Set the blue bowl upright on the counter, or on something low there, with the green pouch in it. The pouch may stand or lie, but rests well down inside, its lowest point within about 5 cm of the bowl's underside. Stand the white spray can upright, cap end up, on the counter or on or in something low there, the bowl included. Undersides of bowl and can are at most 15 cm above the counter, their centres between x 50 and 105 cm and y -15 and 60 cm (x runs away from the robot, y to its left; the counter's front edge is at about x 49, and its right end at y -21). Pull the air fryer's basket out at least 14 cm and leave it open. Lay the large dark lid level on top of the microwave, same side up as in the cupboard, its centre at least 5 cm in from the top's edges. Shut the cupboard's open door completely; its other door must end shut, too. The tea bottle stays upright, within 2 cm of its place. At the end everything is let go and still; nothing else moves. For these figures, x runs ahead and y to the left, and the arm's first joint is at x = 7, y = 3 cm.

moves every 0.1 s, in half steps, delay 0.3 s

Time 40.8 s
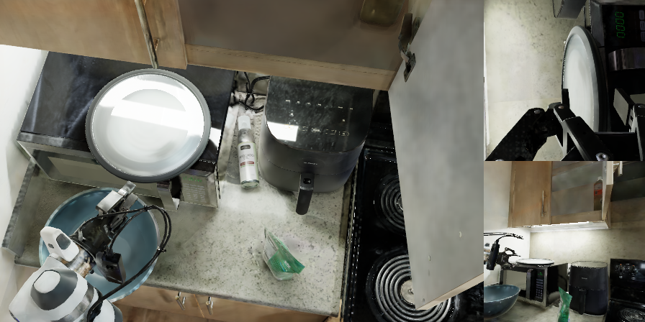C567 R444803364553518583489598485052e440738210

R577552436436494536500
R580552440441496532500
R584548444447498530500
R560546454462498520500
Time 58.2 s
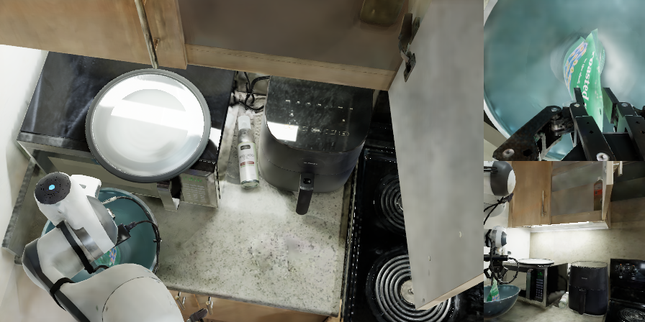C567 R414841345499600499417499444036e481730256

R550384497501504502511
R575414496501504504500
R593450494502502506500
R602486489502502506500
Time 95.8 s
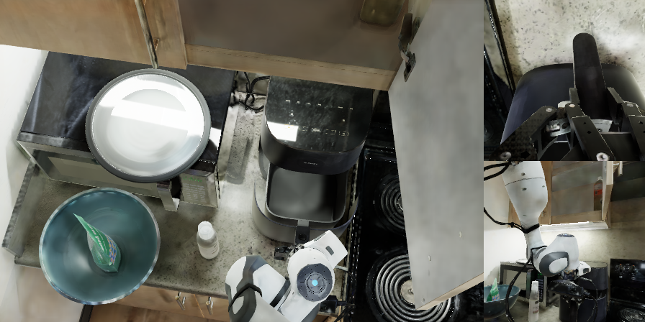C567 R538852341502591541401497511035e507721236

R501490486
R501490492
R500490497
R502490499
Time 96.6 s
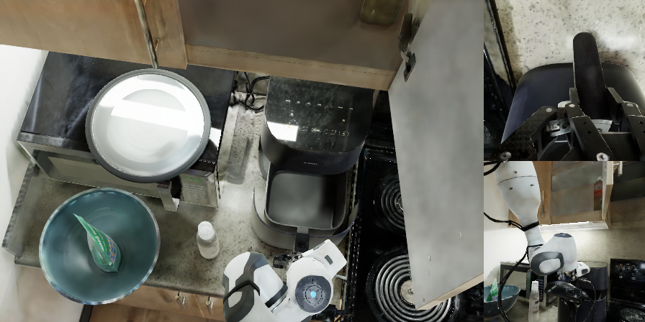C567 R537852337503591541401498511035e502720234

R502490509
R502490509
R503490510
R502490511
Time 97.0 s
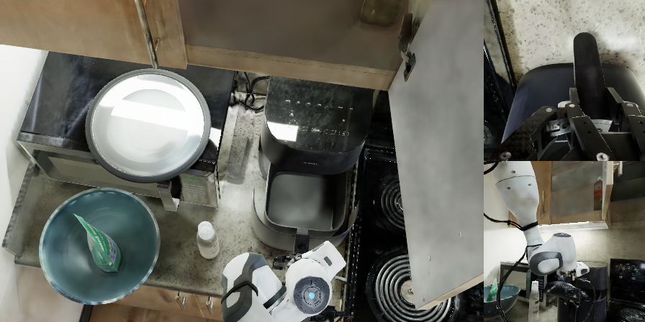C567 R537852337504591541401499512035e501720234

R502490511
R502490511
R502490511503498497529
R502490511503498497529
R502490511503498497529
R500500500500502503521
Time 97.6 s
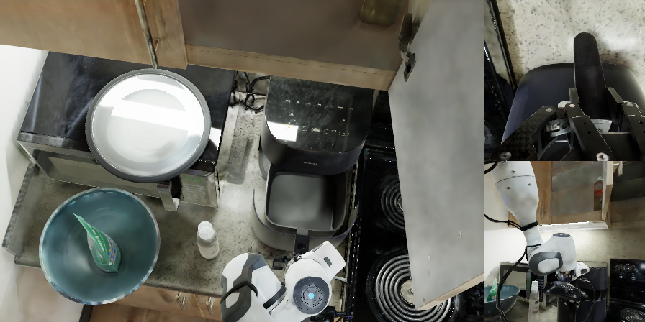C567 R537852337504591541401499512035e500720234

R499488474497504505513
R496466456497504508500
R510444438500502518500
R528424428503502529500
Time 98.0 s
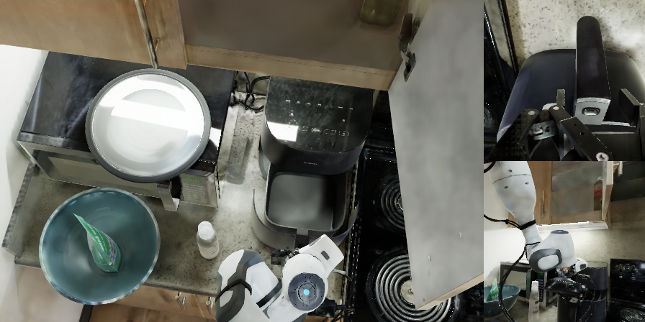C567 R538848340507590543401503510062e496719233

R548438427510502539500
R559460428512504548500
R562488431514504554500
R563506435514504559500
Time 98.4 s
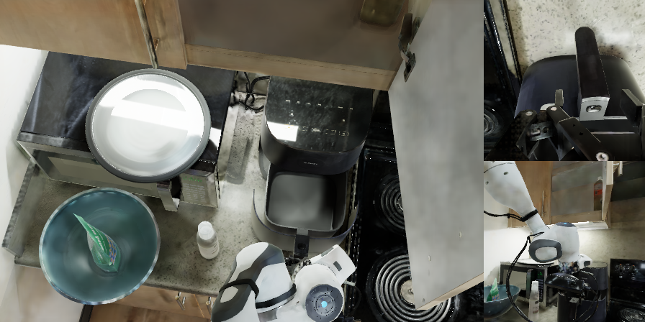C567 R541839331497590544401491512064e484719229

R567514440516502562500
R569518446516502565500
R572516449516502565500
R573514450516502565500
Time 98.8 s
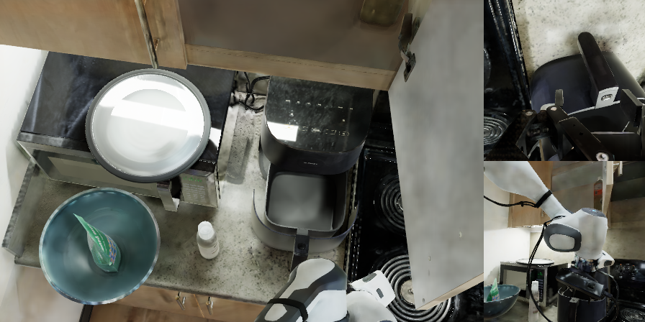C567 R551834320479584551406468512064e486718226

R576500456515502564500
R576490459513502565500
R576466469513500565500
R574446476512502566500
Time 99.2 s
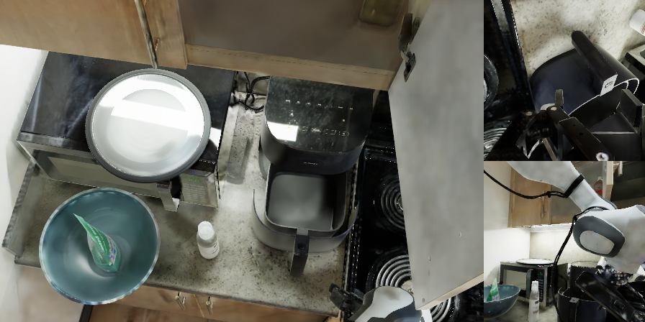C567 R561831313459570558418443510064e501718225

R570420490511502565500
R567404498508502562500
R559392510504500554500
R552388518503500547500
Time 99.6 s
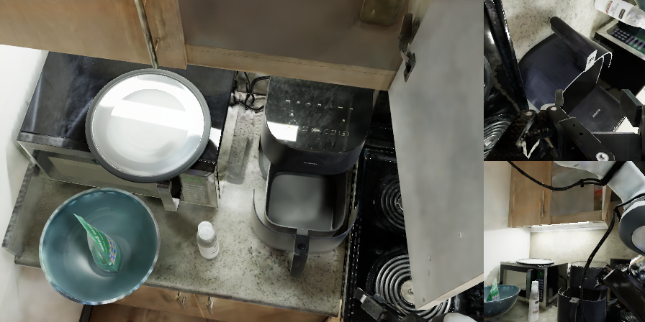C567 R571819311443551565436423504064e517721223

R546384526502502543500e558524503
R543382529503502540500e549522505
R542386530501502538500
R543390532501502538500
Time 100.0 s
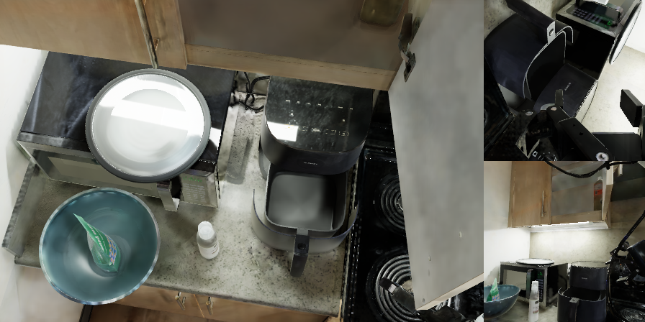C567 R577800314435538566450414500064e524723222

R544394533501502538500
R549396532500502540500
R553398531498502538500
R556398531498500538500
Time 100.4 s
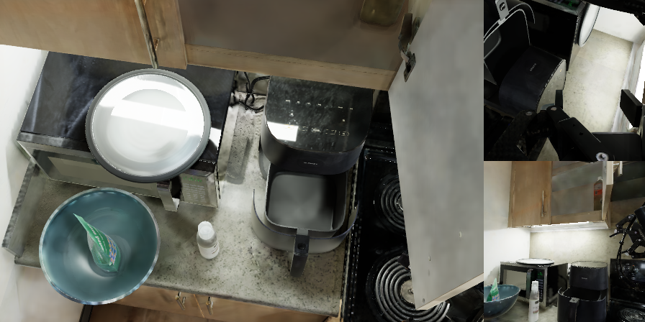C567 R580773321431526568462408496064e525723223

R558396534500500537500
R561396535501500538500
R562398536501500538500
R567400535500500540500
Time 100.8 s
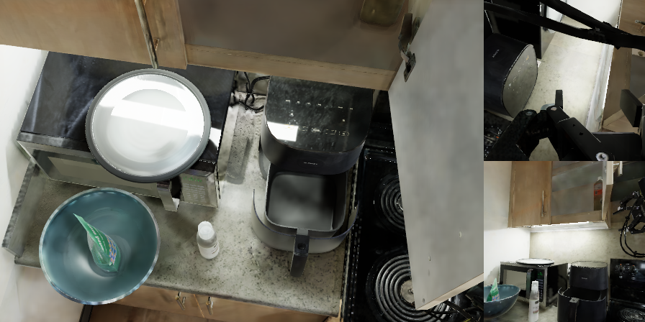C567 R582753327430517569471404494064e527724223

R556410531500498537500
R547418531499498535500
R520460520496498530500
R499498511495500525500
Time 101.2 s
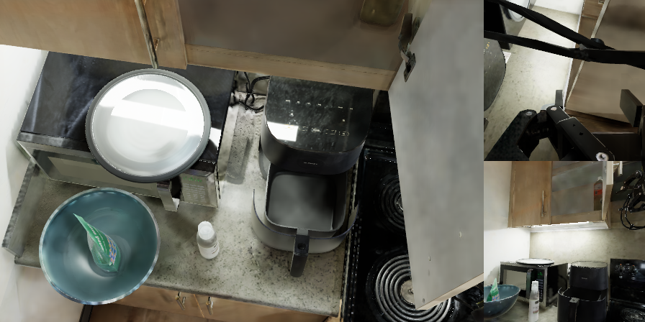C567 R585727334429505570484402490064e531726225

R485530505494502521500
R476546497492504518500
R461554491492506515500
R450556488492510515500
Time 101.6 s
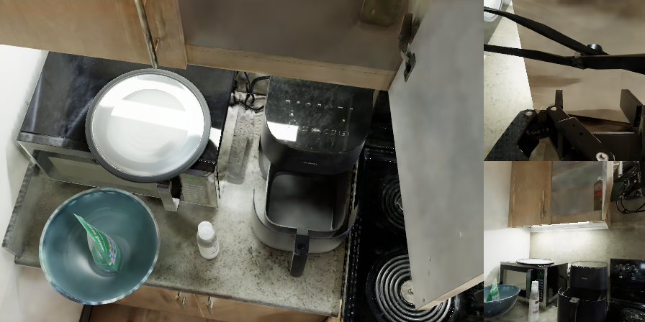C567 R580715337427498568490401487064e530726226

R436554487492512512500
R426554487493516511500
R436554487492518509500
R437554491494522508500
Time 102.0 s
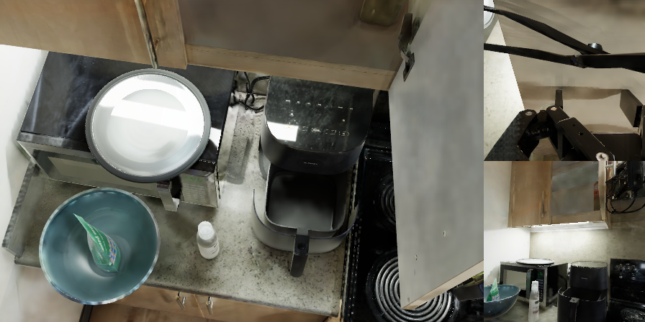C567 R570715338427497568493401488064e521723225

R442554497494524508500
R456554498494524508500
R457552508494524508500
R455550518495524510500
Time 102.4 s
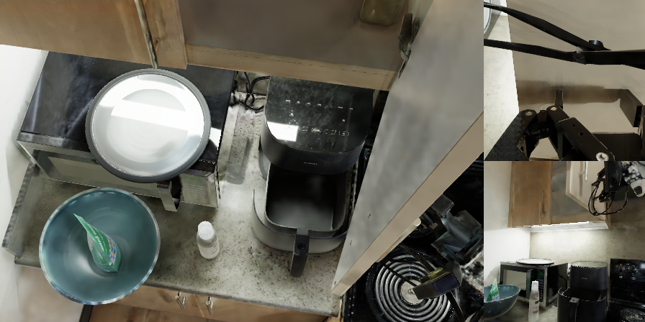C567 R555716339429497570493401488064e505719225

R463546521495524510500e419500480
R459546529495522510500e425502477
R458542534495522510500
R468540533495520510500
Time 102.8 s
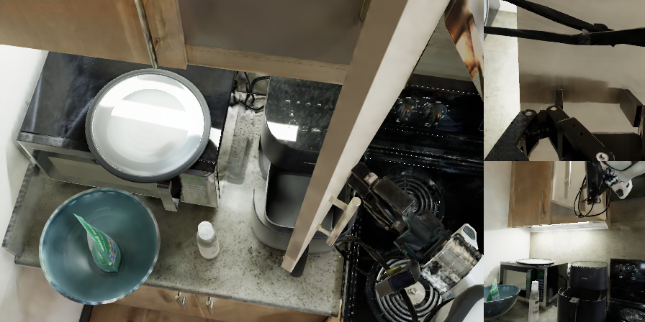C567 R544717342433497574492401489064e492718224

R472540538495522510500
R475538548495522510500
R482538547496520511500
R483538557495518512500
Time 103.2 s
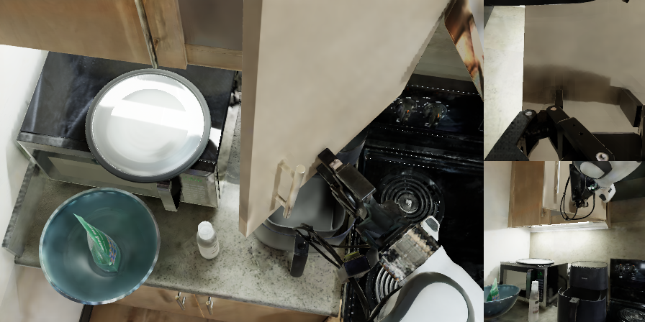C567 R532717348437497578491401490064e480718221

R485536563495518512500
R494536561493518511500
R498534568493518511500
R501532575493518511500e524494503
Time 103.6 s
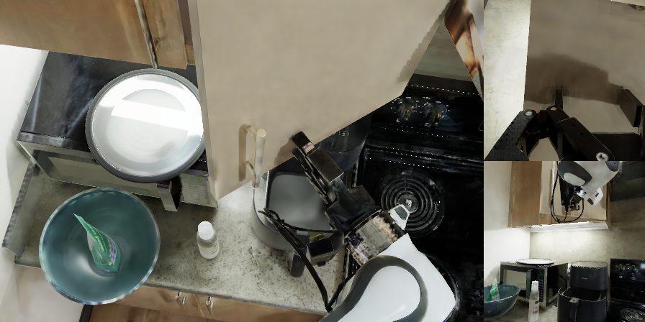C567 R523718356442497582491401490064e473720220

R510526573496518511500e532492507
R515522582496516511500
R523520591498516513500
R531520589498514513500
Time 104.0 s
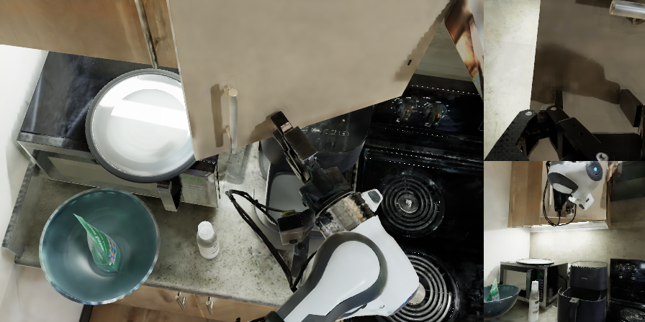C567 R515720366447498585490401491064e470721220

R537520589499512511500
R545518583499510511500
R551516575500510513500
R555514561500508513500
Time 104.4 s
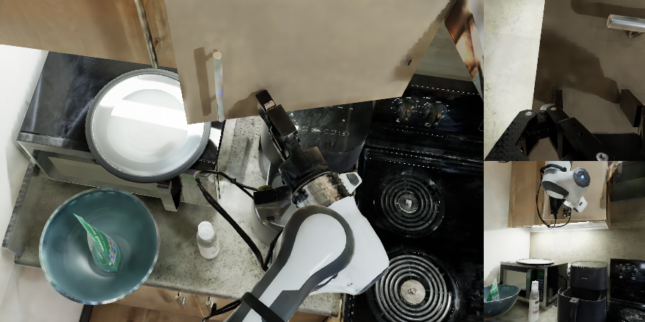C567 R509720378453499588489401493064e472720222

R558514553500508513500
R562514547498508513500
R562514542498508513500
R562514536498508510500
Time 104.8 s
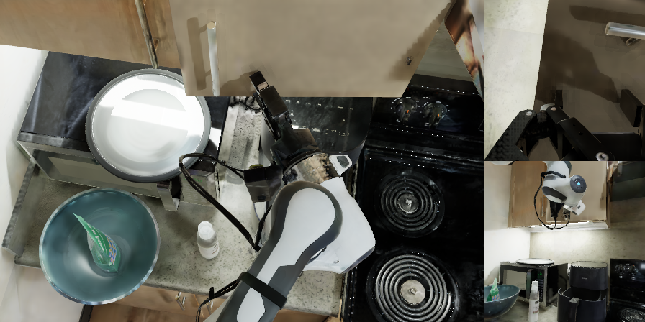C567 R508721385455498589489401492064e477719225

R561516535498508510500
R563520533498508510500
R563520533497508508500
R561520532497506508500
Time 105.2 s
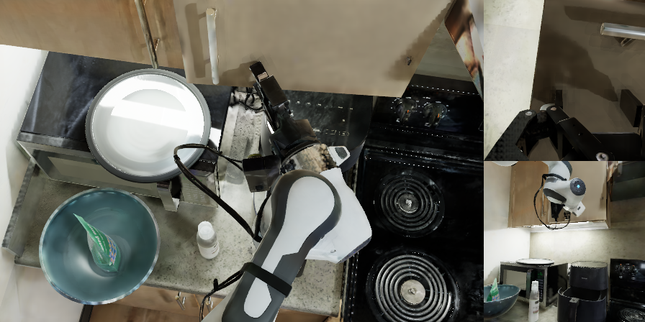C567 R508720389456497590490401492064e480719227

R560522527497506508500
R561522522497506508500
R561524516497506508500
R561524513495506510500
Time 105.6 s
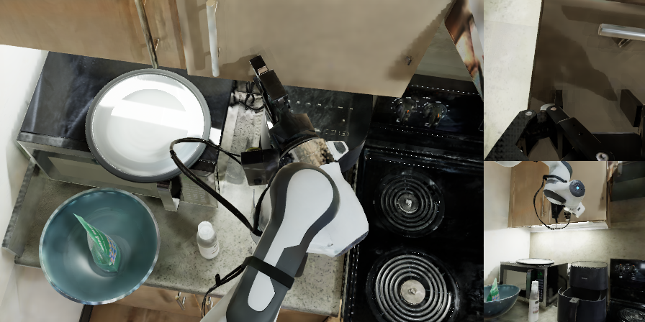C567 R508719392458496590490401491064e483719228

R561524513494506508500
R561524513494506508500
R554522511497504508500
R541516507497502508500
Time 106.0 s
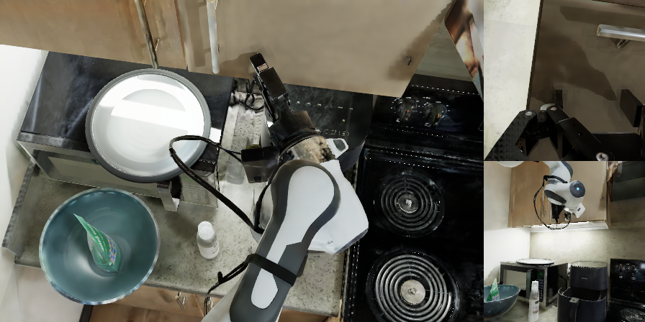C567 R509720393458496591490401491064e485719228

R529514507497502505500
R529514507497502505500
R529514507497502505500
R529514507497502505500
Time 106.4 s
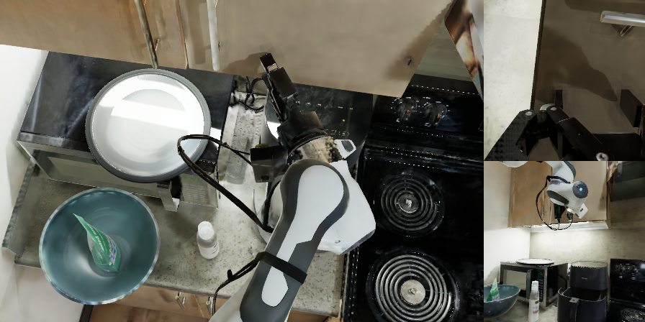C567 R512721393459496591492401492064e486719229

R529514507497502505500
R529514507
R529514507
R528514505
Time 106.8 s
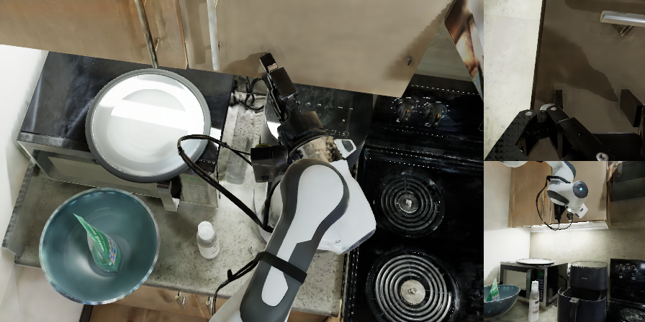C567 R512721393459496591492401492064e487719229

R528514505
R528514505
R536518487
R545520469
R552524447
R548526433
R534524426
R519518433
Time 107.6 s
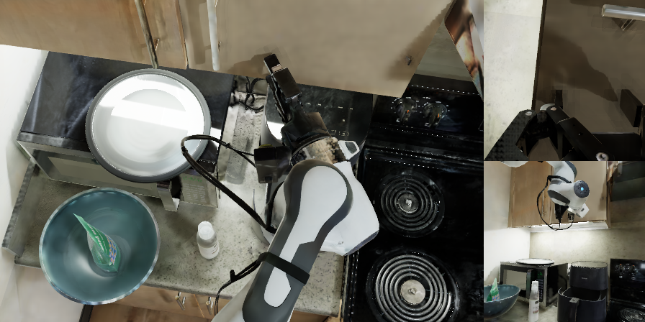C567 R515721393460497591492401493064e486719229

R510514438
R506512442
R506510445
R507510449
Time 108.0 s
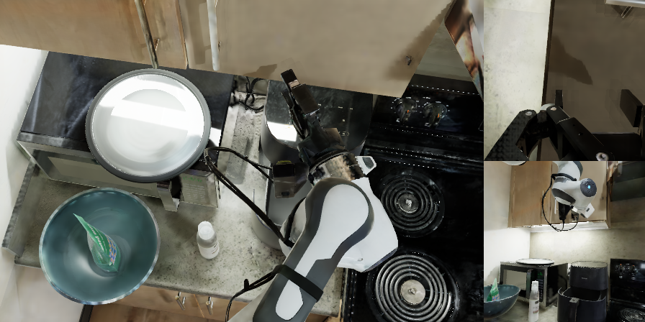C567 R521724386459497591492401493064e484719227

R507508452500500506500
R506508455500500506500
R505508456501500507500
R506506458501500507500
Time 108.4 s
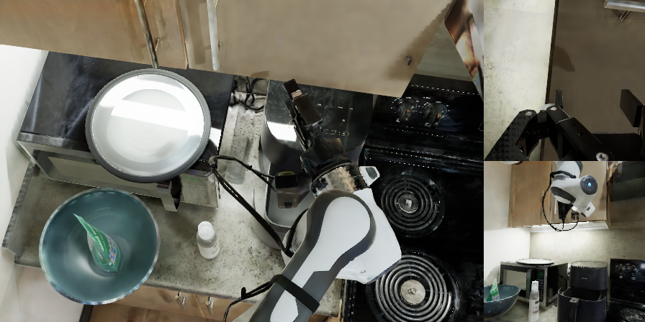C567 R522724382460498591491401493064e480719225

R503506463501500507500
R501504467500500506500
R498502473500500506500
R496502474500500506500
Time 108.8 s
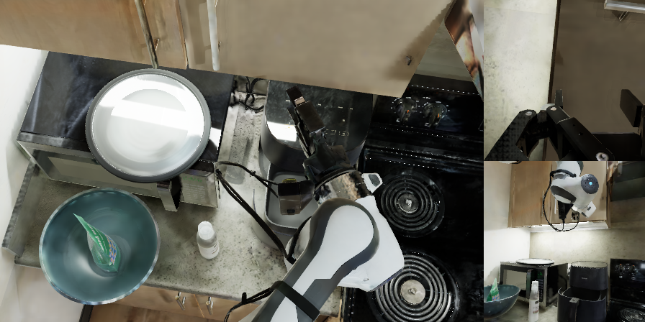C567 R524725379460497592491401493064e479719224

R498502476501500507500
R498502476501500507500
R500502479500500506500
R498502486
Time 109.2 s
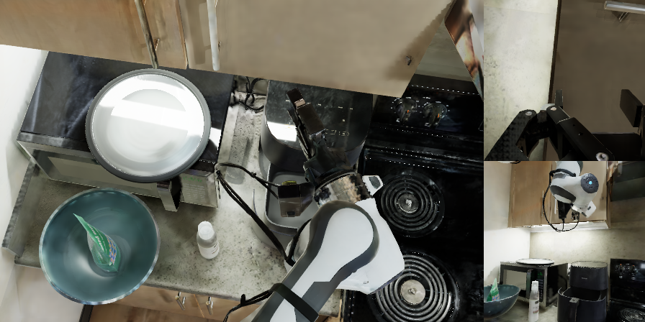C567 R524725379460497592491401493064e478719224

R498500491
R496500498
hold
hold
